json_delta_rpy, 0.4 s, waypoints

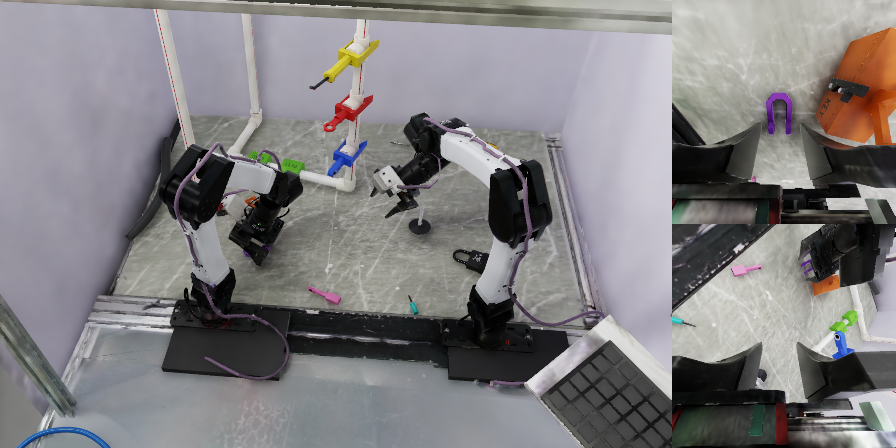R 226 -56 182, -24 70 -67, 65 63 43, 56. L 200 232 18, 8 38 -92, 97 -23 -1, 62. Camera -740 -45 1165, 67 7 -74, 9 -100 -1

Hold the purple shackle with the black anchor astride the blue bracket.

{"left": {"rotation": {"roll": 0.0, "pitch": 0.1, "yaw": 0.5}, "grip": 0.09}}
